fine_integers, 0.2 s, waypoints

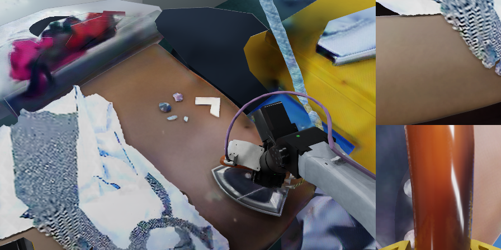R 357 -248 94, 33 -8 -94, 75 -59 31, 28. L 272 277 306, 47 -1 -88, 0 -100 1, 93. Camera 76 50 805, 53 -21 -82, -36 -93 0
35664,-24806,9437,25847,12958,3853,2786,27194,27684,30638,30382,38,7555,9295

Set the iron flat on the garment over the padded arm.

38087,-24856,14008,24922,12463,5552,33,27176,27670,30647,30377,33,7555,9300
